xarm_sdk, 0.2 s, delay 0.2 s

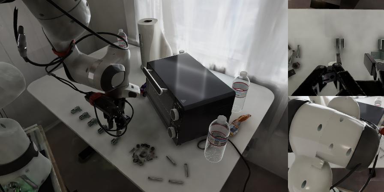R 323 22 41, -27 -6 -96, -30 95 2, 46. Camera 190 -541 647, 35 70 -62, 86 -51 -9
arm.set_servo_cartesian([323.4, 22.1, 40.8, 178.7, -15.9, -162.1])
arm.set_gripper_position(451)

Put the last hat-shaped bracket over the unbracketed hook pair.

arm.set_servo_cartesian([357.5, 65.9, 51.2, 179.8, -4.2, -161.1])
arm.set_gripper_position(446)
